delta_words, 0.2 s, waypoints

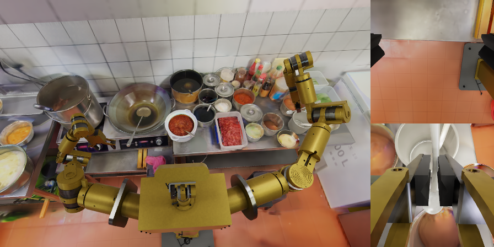R 648 952 670, 52 85 -5, -9 0 -100, 7. L -522 1152 513, 1 100 2, 100 -1 8, 91. Camera 1428, -1 85 52, 100 2 0

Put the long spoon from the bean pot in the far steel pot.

R right 13 up 1 away 3 tipright 1 close 7 L right 0 tipaway 0
